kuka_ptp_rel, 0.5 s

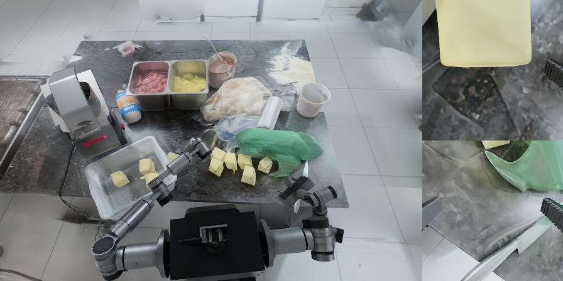R joints 115 -60 -73 -139 44 130 -18, 317 -399 117, 56 1 -83, 48 -82 31, 92. L joints -150 -119 149 -29 -16 96 -113, 556 155 57, 20 37 -91, 88 -47 0, 91. Camera -150 2 1313, 55 -2 -83, -9 -100 -3

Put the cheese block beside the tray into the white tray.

L: PTP_REL {A1 2.49, A2 0.70, A3 2.56, A4 -0.04, A5 0.63, A6 -1.57, A7 -1.20}
L: GRIP(92.0)
